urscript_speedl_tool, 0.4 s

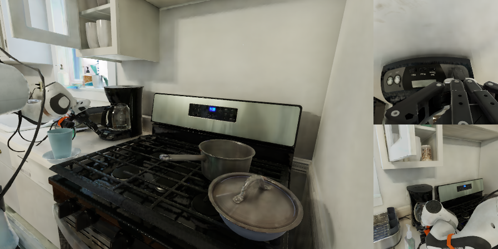R -510 312 1038, 40 79 47, -76 0 65, 0. Camera 350, 1 22 97, 100 -5 0

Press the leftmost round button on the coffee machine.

speedl(in_tool([-0.003, 0.000, 0.009, 0.00, 0.00, 0.00]), a=5)
rq_move(255)
